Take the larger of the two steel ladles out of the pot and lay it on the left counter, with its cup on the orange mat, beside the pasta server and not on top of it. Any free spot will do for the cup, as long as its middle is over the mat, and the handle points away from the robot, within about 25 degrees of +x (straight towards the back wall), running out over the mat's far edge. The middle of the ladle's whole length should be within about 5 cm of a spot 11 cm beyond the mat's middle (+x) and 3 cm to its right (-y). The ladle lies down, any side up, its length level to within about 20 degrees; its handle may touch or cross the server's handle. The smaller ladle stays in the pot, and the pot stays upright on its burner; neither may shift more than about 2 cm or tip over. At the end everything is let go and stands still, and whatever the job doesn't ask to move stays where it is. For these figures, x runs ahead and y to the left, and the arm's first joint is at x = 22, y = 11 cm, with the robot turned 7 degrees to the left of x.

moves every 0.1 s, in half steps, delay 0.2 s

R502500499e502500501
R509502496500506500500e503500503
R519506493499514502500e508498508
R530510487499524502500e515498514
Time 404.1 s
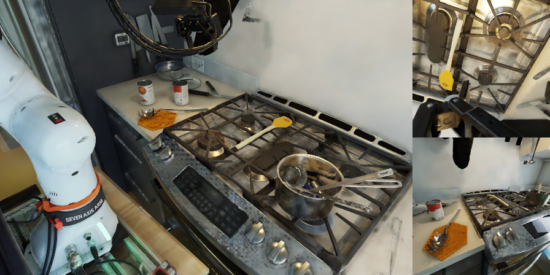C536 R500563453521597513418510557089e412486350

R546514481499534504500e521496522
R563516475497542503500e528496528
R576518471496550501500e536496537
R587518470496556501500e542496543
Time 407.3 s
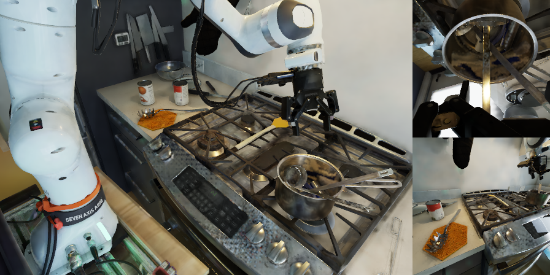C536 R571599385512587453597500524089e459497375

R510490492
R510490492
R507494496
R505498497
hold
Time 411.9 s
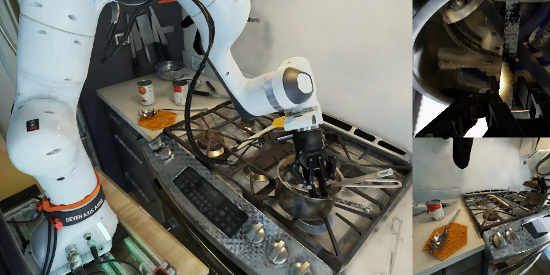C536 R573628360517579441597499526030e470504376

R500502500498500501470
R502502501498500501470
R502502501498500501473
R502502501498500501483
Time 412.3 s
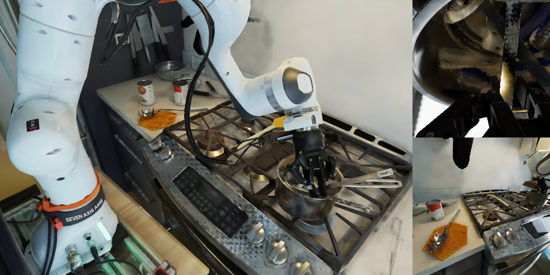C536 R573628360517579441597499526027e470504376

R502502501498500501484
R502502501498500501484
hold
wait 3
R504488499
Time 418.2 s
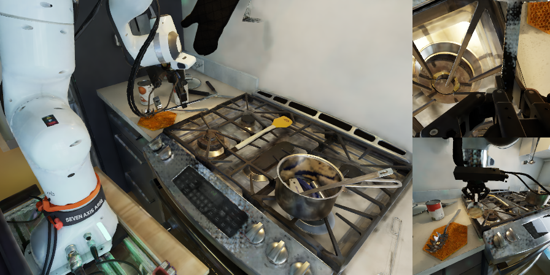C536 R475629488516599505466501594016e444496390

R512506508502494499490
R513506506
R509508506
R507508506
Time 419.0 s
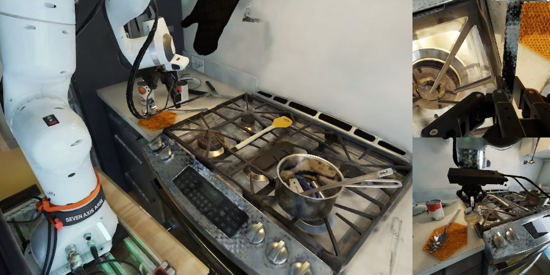C536 R470630490515599507458500591016e444497392

R501496502
R501496502
R501496502
R501496502
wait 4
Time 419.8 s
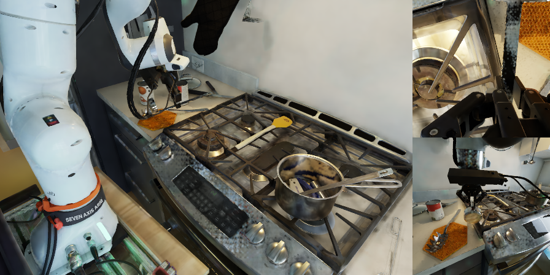C536 R471630490515599508458499591016e444497392

hold
R498516522497498503490
R498530547497498505490
R498550570494496509490
R498566582492496512490
R499578589490496514490
R503568573493496511490
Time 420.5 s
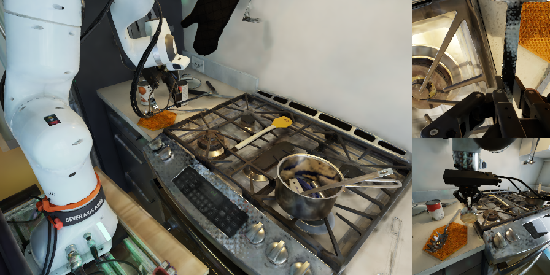C536 R470632495514599507458499591016e447500395

R505572568493494511490
R504572561494494509490
R504570555494494509490
R503564551494494507490
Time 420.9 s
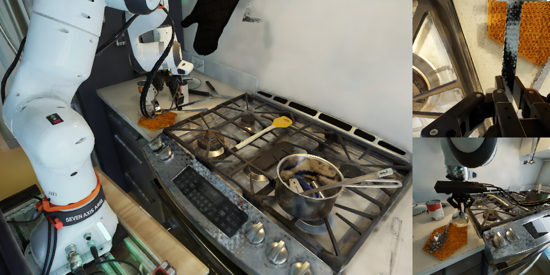C536 R470641504509599505458499591016e453508404

R501550542495494505490
R502544532497494503490
R502536523497496503490
R502532517497496503490
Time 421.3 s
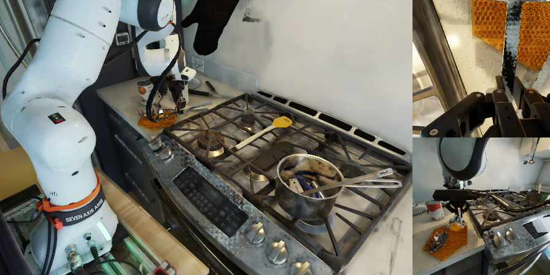C536 R470650511505600503457499590016e458518411

R503528513
R501526511498494501490
R499524510498494501490
R499520510
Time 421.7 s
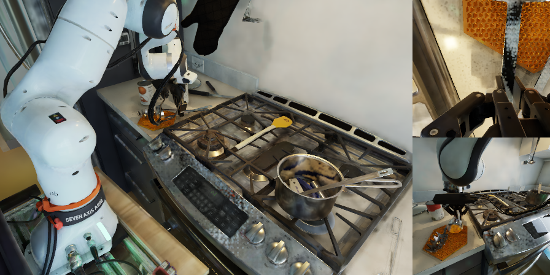C536 R471655513503600503457499590016e459522414

R500518508
R500516508
R500512506
R500510506
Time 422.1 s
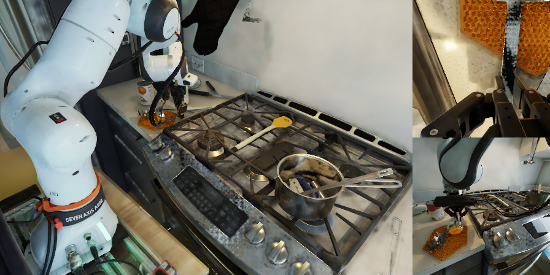C536 R471657513503600502457499590016e460524415

R499510504
R499510504
R499510504
R499510504
R499510502
R499510502
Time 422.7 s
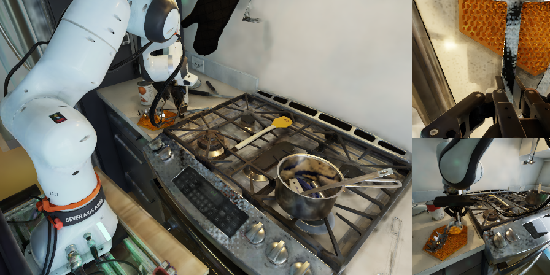C536 R471657514503600502456499590016e460524415

R498510499
R498510499
R498510499498500499514
R498510499498500499511
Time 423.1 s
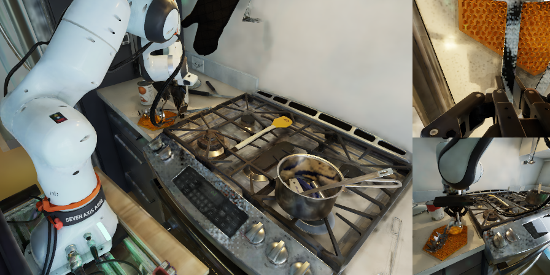C536 R471657514503600502455500589016e459525415

R498508499498500499511
R501506498
R500494494
R500482494
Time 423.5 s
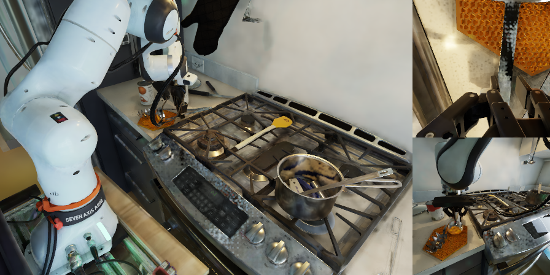C536 R470657514504600502455500589027e459525416

R497454489
R492426485
R484394475500500500500
R476368465502500499500
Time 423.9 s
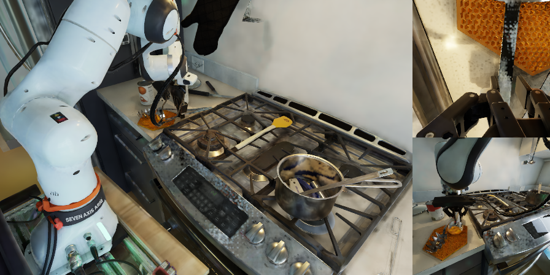C536 R471657514504600501455500589027e459524415

R467356446
R460356427501502498500
R463384424
R468412425
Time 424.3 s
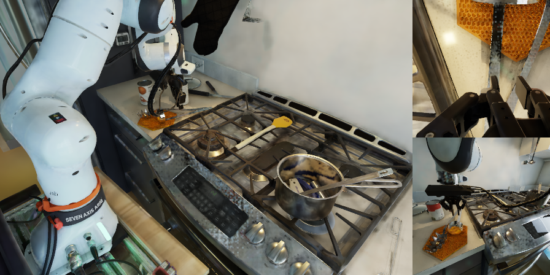C536 R469643515505600503454499589027e456517411

R476444436
R483468448
R487480457
R487484463
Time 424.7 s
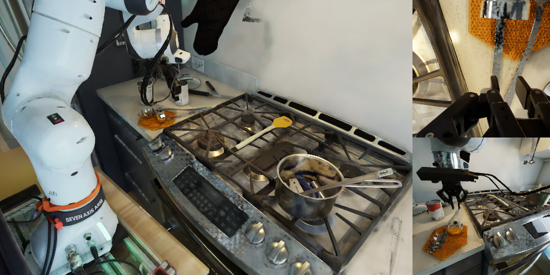C536 R466632511507600504454500589027e452508405

R488484468
R487482470
R491482473
R494484478
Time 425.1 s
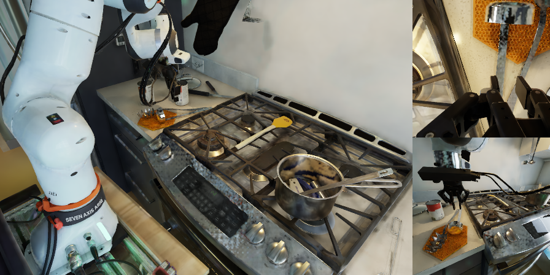C536 R466632509506600503455500589027e451507404

R495490486
R495498495
hold
R498506506
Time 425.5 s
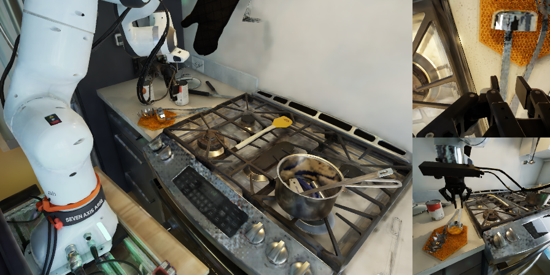C536 R465629505506600502455501589027e450505401

R502506509
R502504509
R502504509
R502504509
R502504507
R502504507
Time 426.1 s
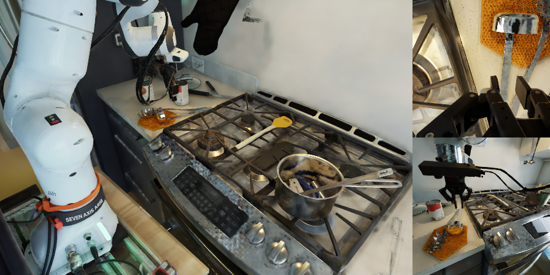C536 R464629505506600502455501589027e450504401

R502506507
R502504507
R502504507
R503502505
R503500505
hold
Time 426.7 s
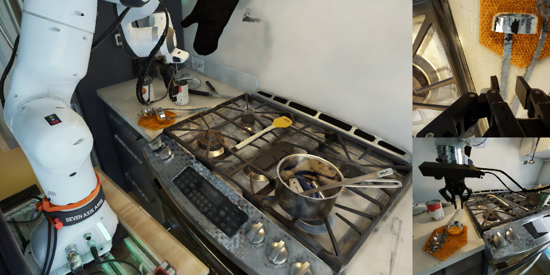C536 R464630505505600503455500589027e450505401

hold
hold
hold
hold
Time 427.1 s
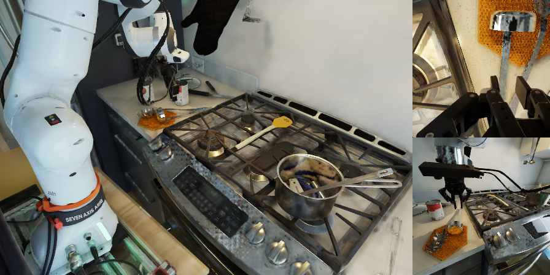C536 R464630506505600503455500589027e450505401

hold
hold
hold
hold
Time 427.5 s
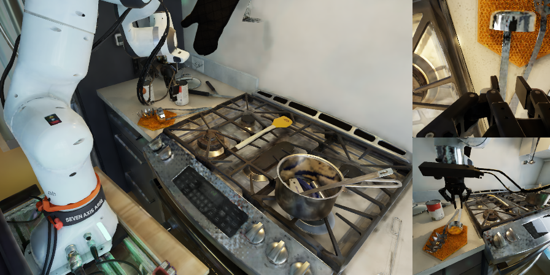C536 R464630506505600503455500589027e450505401

hold
hold
hold
hold
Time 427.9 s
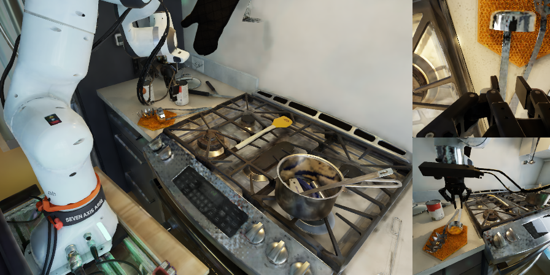C536 R464630506505600503455500589027e450505401

hold
hold
hold
hold
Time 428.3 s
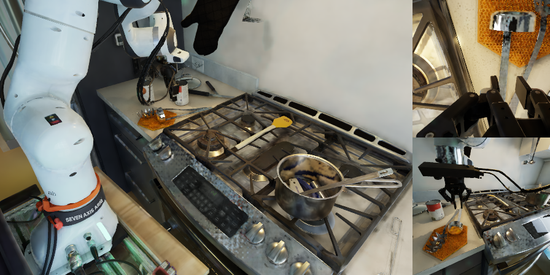C536 R464630506505600503455500589027e450505401

done
